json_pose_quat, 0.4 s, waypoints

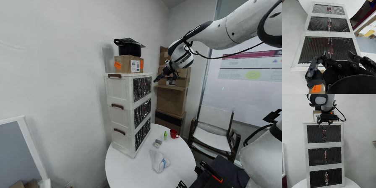R 653 -76 743, 61 43 -66, -57 82 0, 87. Camera 71 404 831, 84 -48 -26, -50 -87 -2
{"arm": {"position": [0.653, -0.076, 0.743], "rotation": [0.390, -0.270, 0.872, 0.123], "gripper": 0.087}}

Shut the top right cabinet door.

{"arm": {"position": [0.655, -0.076, 0.744], "rotation": [0.392, -0.270, 0.871, 0.123]}}
